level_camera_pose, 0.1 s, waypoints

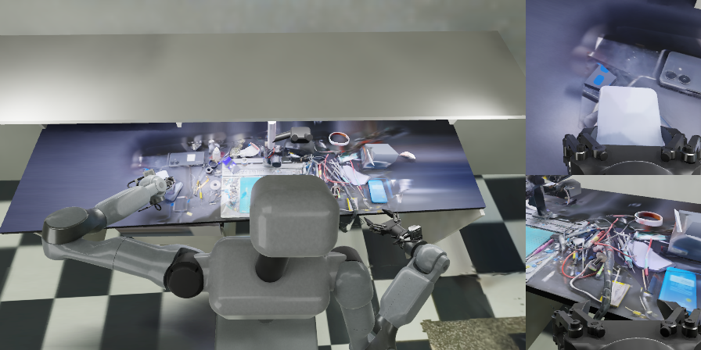R 463 1186 468, -32 58 75, 91 -2 40, 89. L -474 1244 643, -24 82 52, 90 0 43, 85. Camera 1283, 0 87 48, 100 0 0
R616796367468558575591498540089 L382811411476582552590500543085

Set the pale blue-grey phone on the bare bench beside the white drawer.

L370810408475583551590500543072
